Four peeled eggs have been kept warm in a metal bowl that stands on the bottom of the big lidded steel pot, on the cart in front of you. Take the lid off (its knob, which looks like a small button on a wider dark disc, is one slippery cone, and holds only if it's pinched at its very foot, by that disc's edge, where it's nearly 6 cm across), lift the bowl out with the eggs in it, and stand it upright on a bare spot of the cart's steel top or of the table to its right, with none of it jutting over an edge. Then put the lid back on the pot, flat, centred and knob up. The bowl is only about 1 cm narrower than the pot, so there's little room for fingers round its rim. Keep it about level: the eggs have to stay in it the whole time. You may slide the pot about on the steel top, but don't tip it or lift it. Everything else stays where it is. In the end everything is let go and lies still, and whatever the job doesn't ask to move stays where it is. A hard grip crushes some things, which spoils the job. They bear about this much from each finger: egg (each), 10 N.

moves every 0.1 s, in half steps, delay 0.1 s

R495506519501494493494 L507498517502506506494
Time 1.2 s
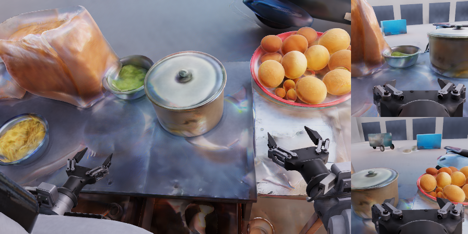C552 R544651351489529595599502511090e536657197 L411684367526526593596504472090e368660210

R491512536503488486494 L515496533504512511494
R485518553503482481485e585466531 L520496550507518517485e443522572
R482522563504480479488e599458543 L525496557508520520488e439522585
R487522548502484484492 L518496545507516517492
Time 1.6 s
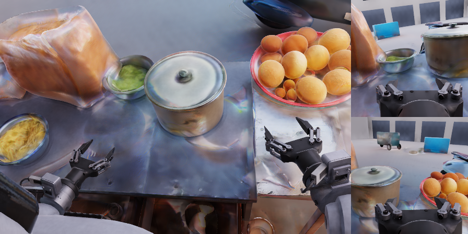C552 R542653358484528595598493518081e544655200 L413683373531526591593511465082e363663217

R489522548502486484487 L520496544506516515487
R485522560503482480489 L523498553506520519489
R488518550502484482492e557476552 L517496547507516517492
R490518551503484481487e555474556 L517496549507516517487
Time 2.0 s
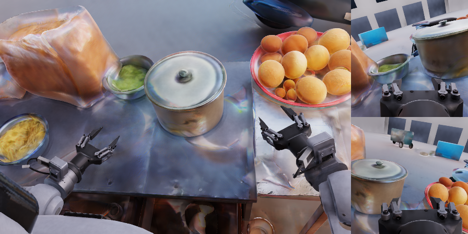C552 R538657370476528593592478531064e559649212 L418682384541526587584526453065e354666233

R486522562504482479488 L525498552507520519488
R488520552502484484492 L517494549507516517492
R488520550502484482487 L517496547507516517487
R487522559504482477489 L521498554507520519489
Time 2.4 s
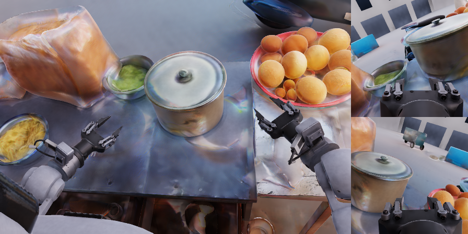C552 R535660380469529591586467540052e567645222 L422681392547527584576536446054e349667246

R490518549504484483492 L517496547506516515492
R490520551504484483487 L517498549507516517487
R486524562504482479488 L524500555508520520488
R490518551502486482492 L516498550507514517492
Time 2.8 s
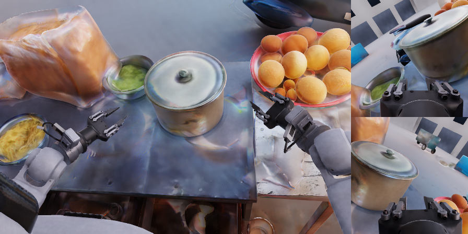C552 R532664390462531587574454549038e572644235 L427681401555530578563547438040e345666260

R490520549502486484488 L517502547506514515487
R485524560505482481490 L524506551506520519489
R488522550504486483493 L515502548507516517492
R490522549503488486493 L516502550506514515492
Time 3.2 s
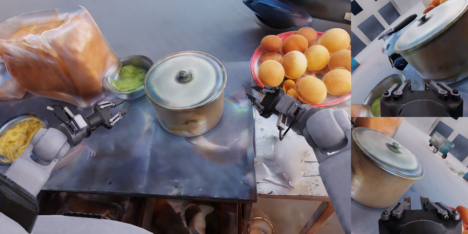C552 R529669402456535583559442556021e572646251 L432680412561534572547558433023e345664277

R484528558503486486495 L521510554504516516493
R481530566503486486500 L523504562506516515495
R492518540501492491500 L513504538504508509500
R492520540501492491494 L515508537504508509494
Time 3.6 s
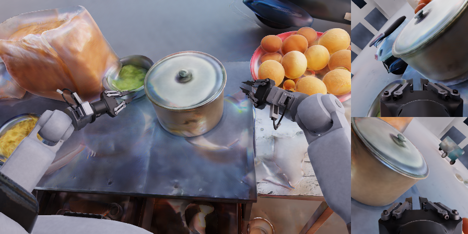C552 R525674413452538579547435560016e568649265 L436681422565537567533565432016e347661291

R488530552503488486494 L526512548505514513494
R479534562503486486500 L527510562506516515500
R491522542501492491500 L515508543504510511500
R493520537501494491500 L513510538504508509500
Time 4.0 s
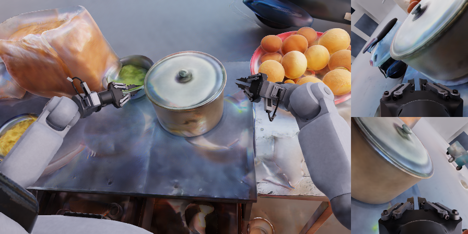C552 R523679422449541576536430562010e565649275 L440683430567540562522569431011e351659300

R491524538502492488500 L519514536502510510500
R487522537501492491500 L517510538502510510500
R493518531501494493500 L513506532504508509500
R496514523501496493500 L508508527503506507500
